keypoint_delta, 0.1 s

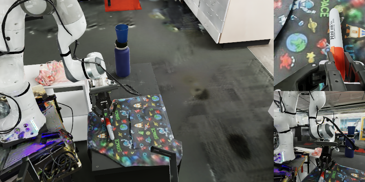R -150 927 826, 20 71 -68, -96 1 -28, 20. Camera 952, 0 66 75, 100 1 0

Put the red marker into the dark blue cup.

R500452503480501495518501506
